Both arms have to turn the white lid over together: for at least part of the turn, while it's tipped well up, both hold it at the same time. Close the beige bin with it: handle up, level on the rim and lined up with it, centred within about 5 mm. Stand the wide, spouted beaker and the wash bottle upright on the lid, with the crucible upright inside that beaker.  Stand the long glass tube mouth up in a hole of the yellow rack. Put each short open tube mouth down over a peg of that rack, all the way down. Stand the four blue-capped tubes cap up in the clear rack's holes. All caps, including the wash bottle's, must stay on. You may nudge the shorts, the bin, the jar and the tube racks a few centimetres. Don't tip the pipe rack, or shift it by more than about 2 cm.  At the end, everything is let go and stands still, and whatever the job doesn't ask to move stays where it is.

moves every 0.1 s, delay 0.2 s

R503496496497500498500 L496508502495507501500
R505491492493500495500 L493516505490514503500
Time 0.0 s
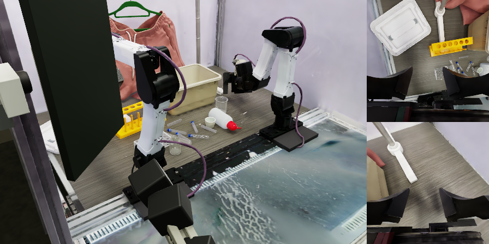C532 R558671609484537591599502517088 L422626505475577559586490550088

R506480492493500495500 L488525509486520503471
R503468496495500496500 L485525514485524504471
R501462495496500497500 L484519514487524505460
R501462491495500496500 L486515514488523505463
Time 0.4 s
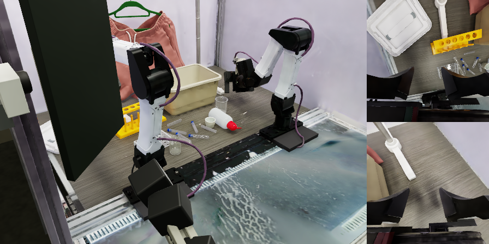C532 R559668607485541590599500517088 L420634506482583552590494542071

R502465487494500495500 L490511512490521505470
R496470477493496495500 L490511511490520505488
R493477467492493494500 L489513510489519504500
R491483461491491493500 L489513510489518504500
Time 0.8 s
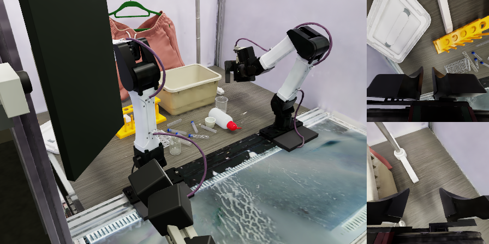C532 R559654606484542589598499518088 L415641510490589544597499524025

R491483459491490494500 L489514510489518503500
R491480461492490494500 L490514508489518503500
R492480463493491495500 L490512507489517503500
R491478462493491495500 L490513508489517503500
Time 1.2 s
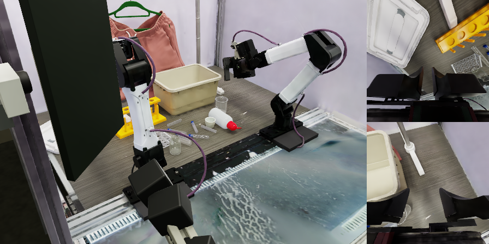C532 R555648595476549584595496530088 L412647513495593535600503509025

R492477461493491496500 L490514508488518503500
R493477463493492496500 L491513507489517502500
R493476463494492496500 L491514507488517502500
R493476463494492496500 L491513507488516502500
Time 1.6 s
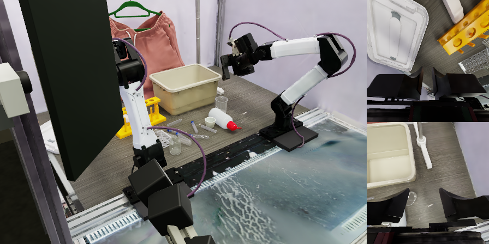C532 R550641583467555577590495543088 L408653517497596526600504493025

R493477465494492496500 L491512508489516502500
R493475465495492497500 L491514508489516501500
R492475465495492497500 L492514507488516501500
R490475465495491497500 L492514507488515501500
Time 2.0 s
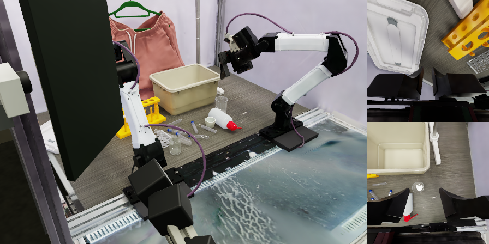C532 R545633571458560568583496556088 L405659521499599516597505478025

R490476466495491496500 L492515508488515501500
R490477467495492496500 L493515508489515501500
R491478468495492496500 L493513507490514501500
R496484477497496497500 L496508503492511500500
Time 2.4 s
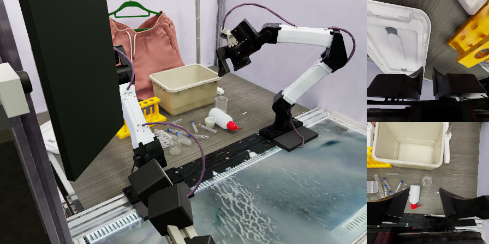C532 R540627560451564559575497566088 L401664524499600508594504467025

R498487482498497497500 L499502499494508500500
R499489485498498498500 L501497497496505499500
R497487486498498498500 L502495497497504499500
R495485487499498499500 L502495498497503499500
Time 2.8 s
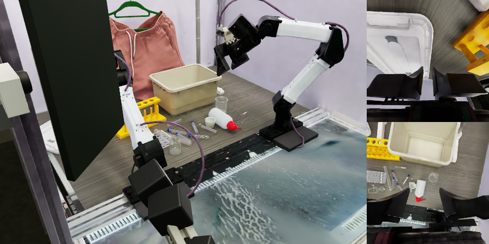C532 R537622551448568551568498573088 L399668526498600502591503458025

R497487489499498500500 L503497498497502499500
R498489491 L503498497497502499500
R499490493500499500500 L503499497498502499500
R497490494 L503499498
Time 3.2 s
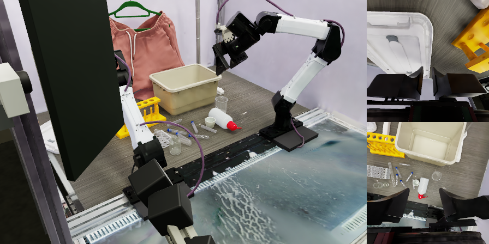C532 R535620548446569548566498575088 L399667527498600502590502457025

R496490494500499500500
R497490494
R499491496
R500492498
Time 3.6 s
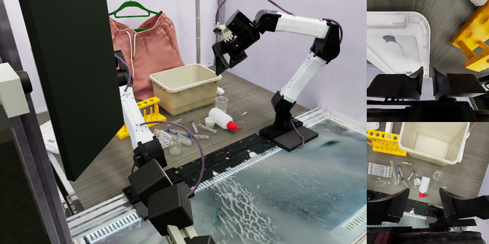C532 R534619545446570546564499577088 L400667526499600500590501456025

R500493500
R500493501
R500493501
R500493501
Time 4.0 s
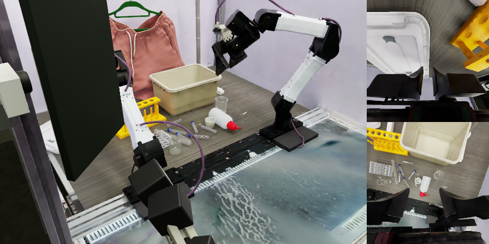C532 R534618544446571545563499578088 L400667526499600500590501456025

R500494501
R500496502
R500499502
hold
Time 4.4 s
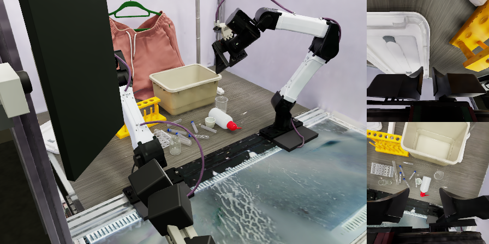C532 R534616544445570546564499577088 L400667526499600500590501456025

hold
hold
R491489504504499505500 L499505503501500501500
R482478509508498511500 L498510505502500502500
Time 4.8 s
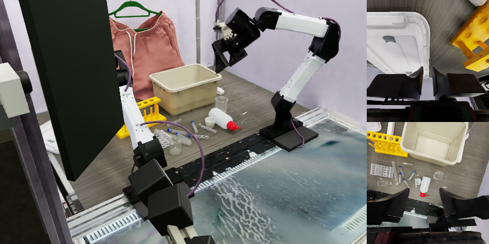C532 R534616545446570547564499577088 L400667526499600500590501456025

R476470511511497515500 L500515504
R471464511513497518500 L502518502
R472462511513496518500 L502517501
R474463509513496517500 L502514501
R481470507510497514500 L501509502
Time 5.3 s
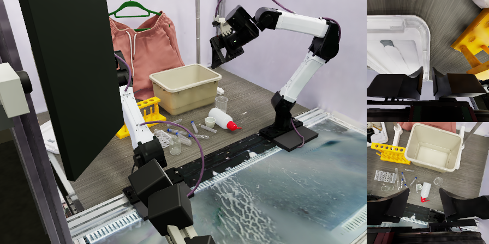C532 R528610547438559552564499577088 L401673526499600500589501455025

R483474506509497513500 L500505502
R485477505508497511500 L499503502
R486480505508497510500 L500503501
R488485504507497508500 L500502500
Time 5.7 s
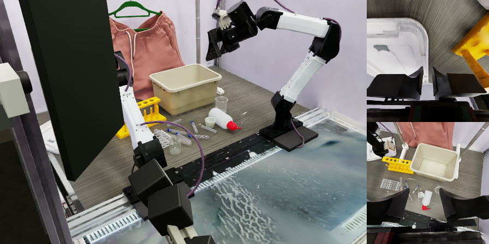C532 R524603549431548555563500578088 L401677526499600501589501455025

R489488503507498507500 L500501500
R490490503506498506500 L501502499
R490490504506498506500 L502502498500499500500
R490490503506497506500 L502502498
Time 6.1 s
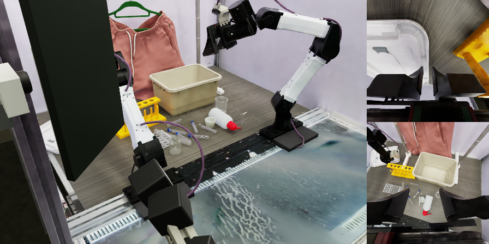C532 R521600550429542556562500579088 L401678526498600501589502455025

R491491503505497506500 L501501498
R493493503504498505500 L501501498
R495495502503498504500 L502501498
R497496501503498503500 L502500498
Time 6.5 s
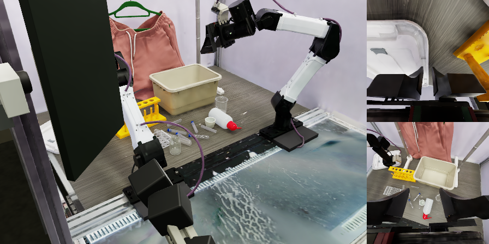C532 R519598551426536557561499579088 L401679526498600501589502455025

R498498501502499502500 L502500498
R499499501502499502500 L502500498
R499499502502499502500 L502500498
R499499501 L502500498
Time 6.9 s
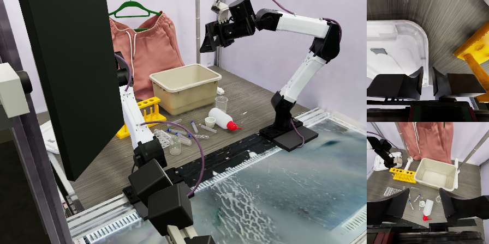C532 R518597551426535557561499579088 L401679526498600501589502455025

R499498501 L502500498
R498498499
hold
R499502499
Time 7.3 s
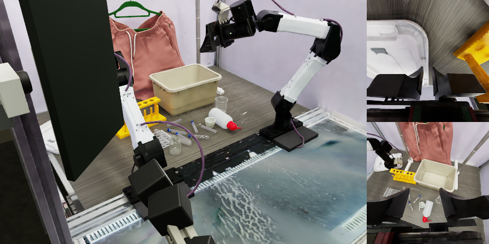C532 R518596551425533557560499580088 L401679526498600501589503455025

R500502499
R500502499
hold
hold
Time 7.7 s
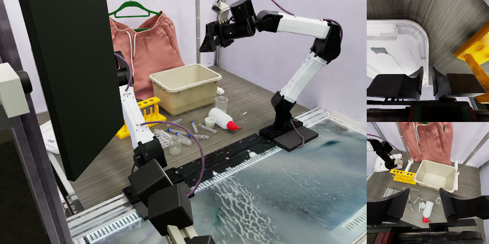C532 R518596551425532557560499580088 L401679526497600501590503456025

R497500491497493503500 L501500499499500499476
R494500482494486506500 L501500499499500499476
R494499478493482508500 L501500499499501499485
R495496478492482509500
R495494479493482509500
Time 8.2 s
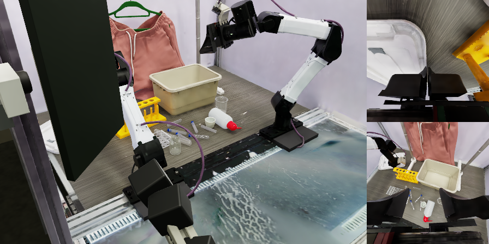C532 R518598548421533551555502584088 L401679526498600501590502456002

R494496478493482509500
R494497478493482509460 L501493498499501499499
R494497477492482509460 L503485496498501498499
R494494477492482510460 L503478496499500497499
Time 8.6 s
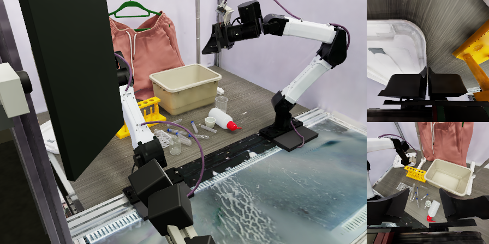C532 R518598544412530537541512590083 L401679526498600501590502456002

R495493477492482511479 L502472497501500496499
R495493478492483510484 L507464501506499494499
R495492480493484509493 L514457506511499492499
R495491481493486509500 L519449507514498490499
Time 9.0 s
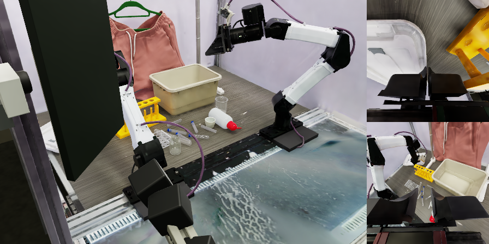C532 R518599539406526521526520594033 L404676524504600498590496456002

R496492485494489507500 L515453508514498493499
R497493485494490507500 L515450506515497493499
R497492486494490507500 L515450503516496493499
R498493486494490507500 L518447500517495492499
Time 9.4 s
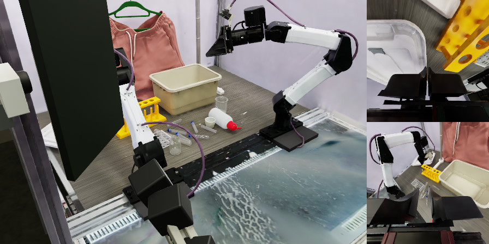C532 R517598535403521509514525596030 L410667525514599505589489456002

R498493489495491506500 L515453499515495494499
R498492488495491506500 L519455496514495493499
R498492488494490507500 L523458495514495491499
R498493486494490507500 L527459494514494489499
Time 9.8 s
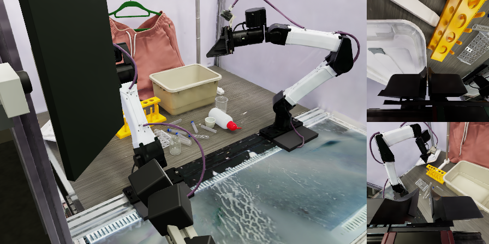C532 R517598533401517501506529595030 L416655525521596518590488457002

R499494488494491506500 L522463495513494491499
R499492487495490506500 L523461496514494491499
R499491488495490507500 L526461497515495490499
R499492487494490507500 L530459496516495489499
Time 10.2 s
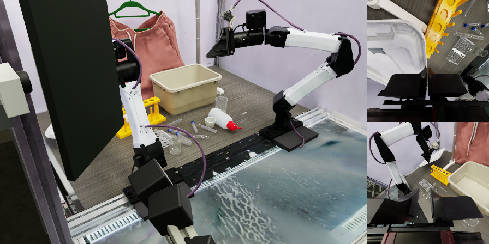C532 R517598530401513493498533594030 L423646522529592527590484460002

R500493488495491506500 L524464497515495491499
R500493487495490506500 L526463498515495490499
R500492488495490506500 L528463497515495489499
R500493488494489506500 L532462496516495487499
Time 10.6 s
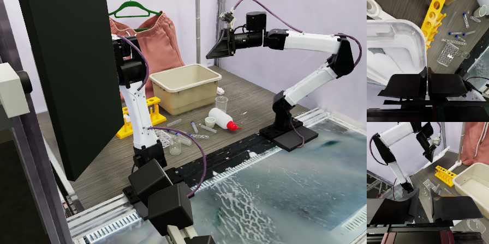C532 R517598528401509485489536593030 L432636520536586537590479461002

R500493489495491505500 L526468498514496490499
R500493488495491506500 L527465499515496490499
R500493487495490506500 L528464500516495489499
R500495487494489506500 L533463499518495487499
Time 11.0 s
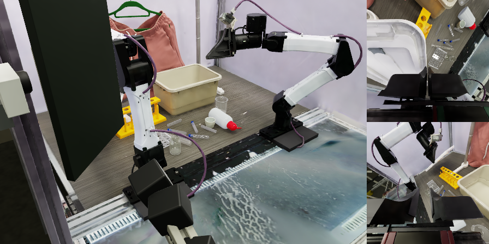C532 R517597526403504478481538590030 L440628517542578546589474463002

R501494490495491505500 L525468502516496490499
R500494490495491505500 L525465505518497491499
R500494489495490505500 L526465507519497490499
R500496488495489505500 L532465506520497488499
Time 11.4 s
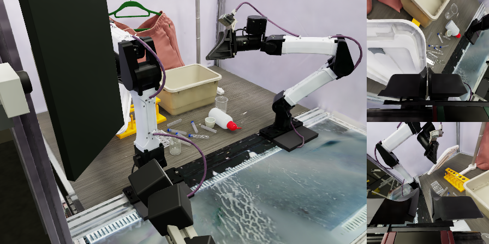C532 R518597523405497469471540587030 L450619513547569556588468465002

R500497491495492504500 L525469506517497491499
R500496491495491504500 L527465507519497491499
R501495490495491505500 L529464509520498491499
R501495489495489505500 L534464507521497489499
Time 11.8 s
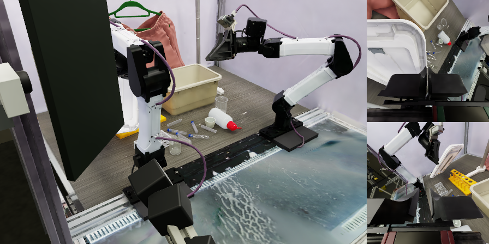C532 R518597521407493463464542583030 L458614511549559564587463467002

R501497488494489505500 L537459505522498489499
R501496488494489506500 L538456505524498489499
R502495488495489506500 L538455505524499489499
R502495491496491505500 L526464508520500491499
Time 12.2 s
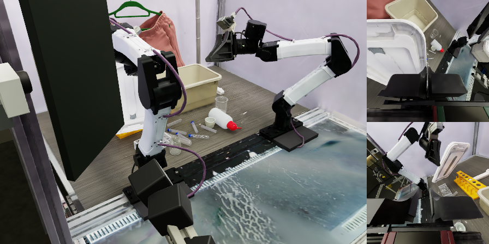C532 R518597517412486455454543577030 L470606509551545573584458466002

R502494490496490505500 L526466507520499492499
R502495489495490505500 L527468505520499492499
R502498490495490504500 L530472502519499493499
R502499489494490504500 L533467500521497493499
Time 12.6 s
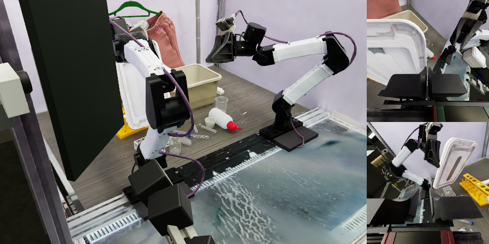C532 R518596515416481449446542573030 L479601507554532578581454463002

R503497489495490505500 L531463502524495493499
R503497489495490505500 L530466504523494492499
R503496491496492503500 L517468508520493493499
R501499492496493501500 L512467511518493493499
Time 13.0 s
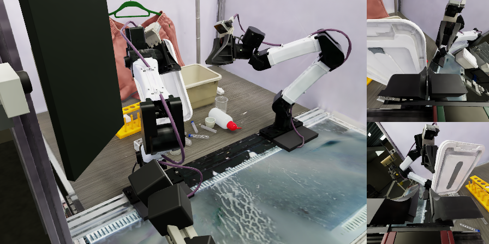C532 R518597513422475442438543565030 L495599501560517578574451454002

R500501493496494500500 L509468513517494494499
R498505494496494498500 L511473511516495494499
R497507494496495496500 L512473507516497495499
R498506494496496497500 L508471507517496495499
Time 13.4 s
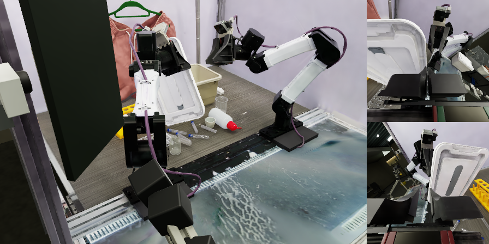C532 R518597512426472439433542562030 L502597500561509579571449451002

R499505494497496497500 L504470508517496496499
R498506495497497497500 L503471508516496496499
R497506496497497496500 L503471507515496496499
R497506496497497496500 L505471506515497496499
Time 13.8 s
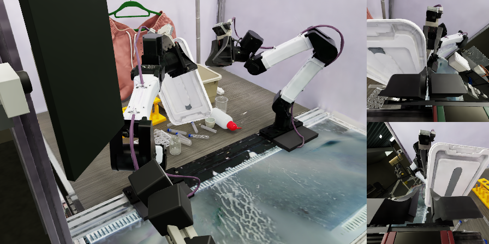C532 R518597511427471438432542560030 L506596499562505578569449449002

R497506496496497496500 L505472505515497496499
R497506497497497496500 L502473507515497496499
R498505497497497496500 L499473508514496497499
R498504497497498496500 L497472508514496497499
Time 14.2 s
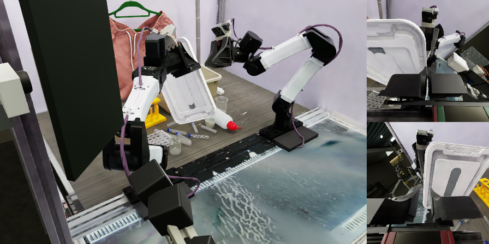C532 R517598511427471437432543559030 L508596499563503578568449447002

R499503497497498497500 L497472507514496497499
R498503497497498497500 L497472507514497497499
R498503498498499497500 L497473506513497497499
R498503499498499497500 L498474506513497498499
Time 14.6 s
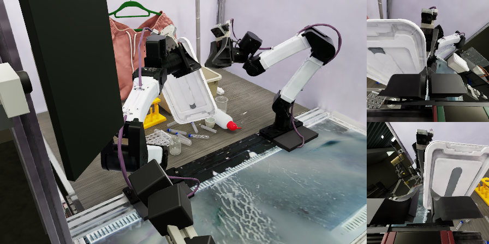C532 R517598511428471437431544558030 L508596499562502578568449447002

L498477505511498498499
L499481503509499498499
L499485502507500499499
L500489501505500499499
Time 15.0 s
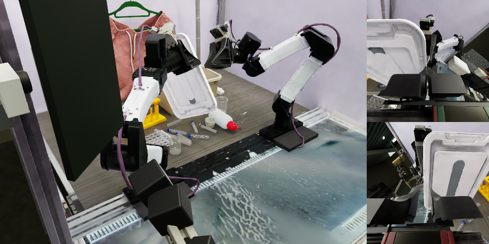C532 R517599510428471436431546556030 L508592500560495580568452445002

L500494501503500500499
L501497500
hold
hold
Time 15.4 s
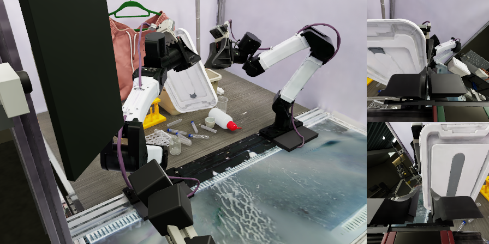C532 R517599510428472436432547556030 L508589500560491579568453443002

hold
hold
hold
hold
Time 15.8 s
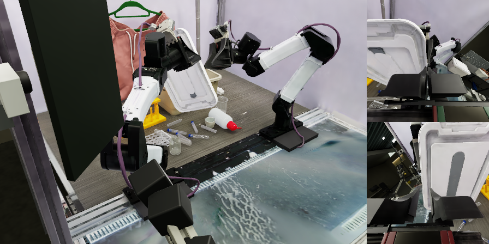C532 R517599510428472436432548556030 L508589501560491579568454443002

R496501497501502501500
R491504494502503500500
R490503490502503501500
R490502492502504502500
R491499495502504503500
R491497497502504503500
R491497497502504503500
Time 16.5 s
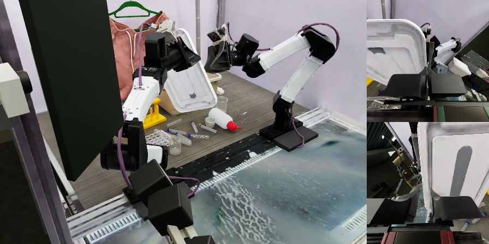C532 R516601505428474435432548555030 L508589501560492580568454444002

R492495499502503503500
R493494498502502503500 L500498499
R493492497501502504500 L500498499
R494491496501501504500 L500498499
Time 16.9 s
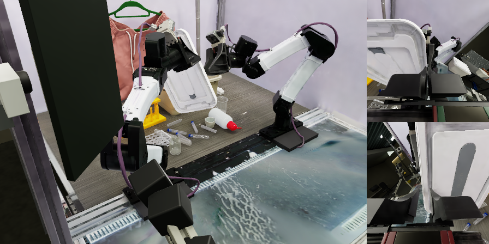C532 R514603504427475436433549556030 L508590501560492580569454444002

R496489498502502505500 L500498499
R496488502502502506500 L500498499
R497487503502503506500
R498486502502502506500
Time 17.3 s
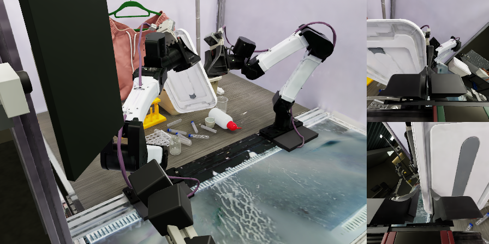C532 R513604502427476436434551555030 L508590501560492580568454444002

R498486502502502506500
R499487502502502505500
R500492501501501504500
R501496501
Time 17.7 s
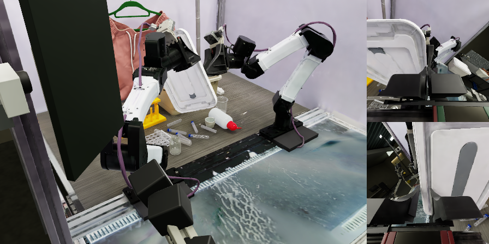C532 R513602503427475436433548557030 L508589501560492580568454444002

R502498500500500501471
R502498500500500501471
R501498500500500501481
R502498500500500501485
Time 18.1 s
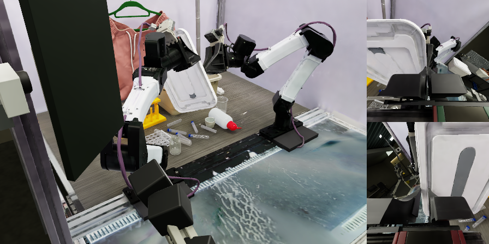C532 R512601503427474437433547558016 L508589500560492580568454444002

R502498500500500501485
R502498500500500501485
R502498500
R502498500
R501498500
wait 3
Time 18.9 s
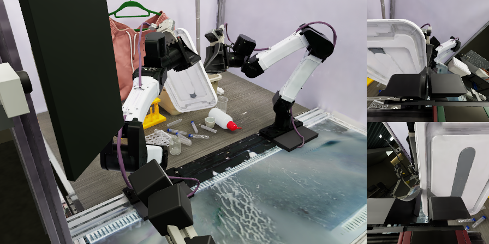C532 R512601503427474437433547558016 L508589500560491579568454443002

R500507500504500495490 L499495499505500496499
R499514500508499489490 L499490497511501493499
R499514500511500486490 L498490495514501490499
R498515500512499485490 L497494496514500489499
R498516500512498484490 L496495496514500489499
R498518501512499484490 L496496496514500489499
